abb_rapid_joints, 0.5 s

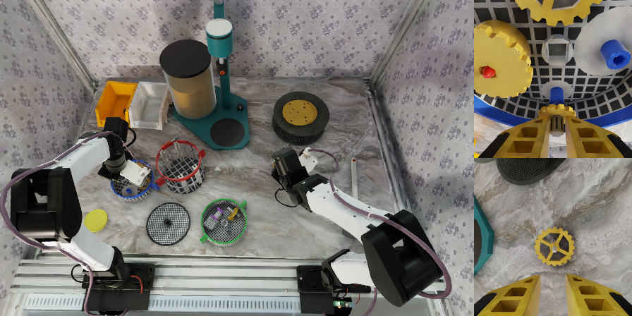R joints 30 79 38 -12 16 68, 311 -179 70, 63 4 -78, -53 -71 -47, 19. L joints 0 98 60 -45 -17 111, 313 363 45, 10 30 -95, -95 31 -1, 10. Camera -84 -49 877, 48 2 -88, 1 -100 -2
T_ROB_R: MoveAbsJ [30.0,79.2,37.6,-12.0,15.7,67.9], vmax, fine, tool0;
T_ROB_R: g_MoveTo 18.8;
T_ROB_L: MoveAbsJ [-0.4,98.0,59.9,-44.9,-16.9,110.5], vmax, fine, tool0;
T_ROB_L: g_MoveTo 10.3;

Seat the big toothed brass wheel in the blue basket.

T_ROB_R: g_MoveTo 19.2;
T_ROB_L: MoveAbsJ [-0.3,98.8,58.2,-42.3,-16.8,110.5], vmax, fine, tool0;
T_ROB_L: g_MoveTo 0.0;
